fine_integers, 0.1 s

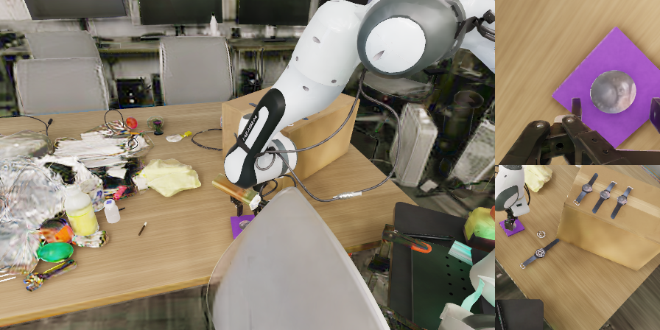R 593 -99 33, 3 1 -100, 98 -21 3, 59. Camera 309 544 700, 35 -76 -55, -90 -43 3
59274,-9930,3347,24406,19632,504,5915

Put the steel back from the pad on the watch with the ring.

60113,-8922,2024,24158,20005,116,5916
